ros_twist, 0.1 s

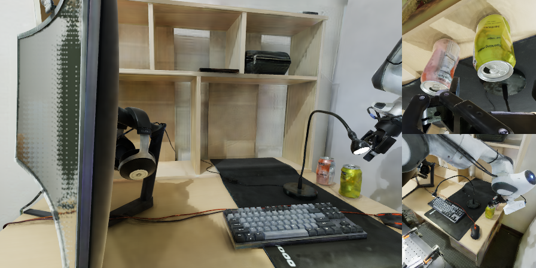R 628 -302 160, 28 42 -86, -86 50 -3, 88. Camera 23 414 351, 97 -16 -15, -16 -99 1

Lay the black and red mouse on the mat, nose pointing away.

twist: {linear: {x: -0.131, y: 0.008, z: -0.006}, angular: {x: -0.08, y: 0.18, z: -0.33}}
gripper: {position: 0.088}
